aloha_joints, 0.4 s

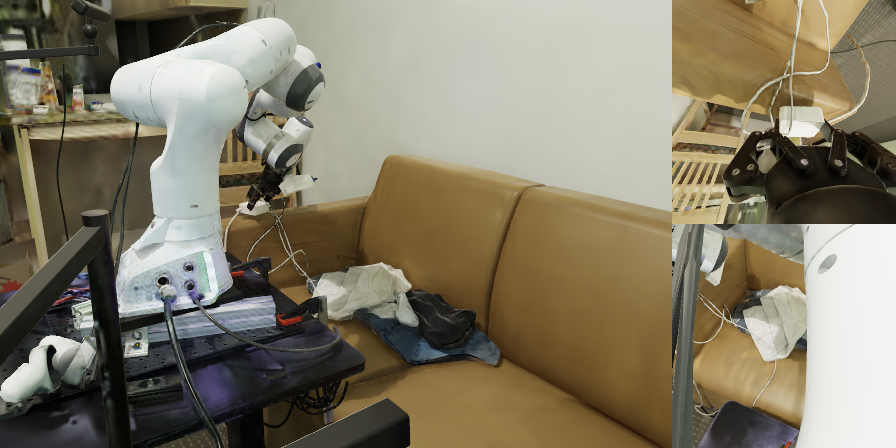R joints 25 71 35 -77 2 154 -81, 427 657 287, -22 52 -83, -92 -38 0, 72. Camera -272 -900 752, 51 80 -30, 84 -54 0
[0.441, 1.245, 0.613, -1.338, 0.030, 2.681, -1.408, 0.81]

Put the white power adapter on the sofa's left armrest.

[0.452, 1.253, 0.614, -1.313, 0.032, 2.669, -1.410, 0.35]
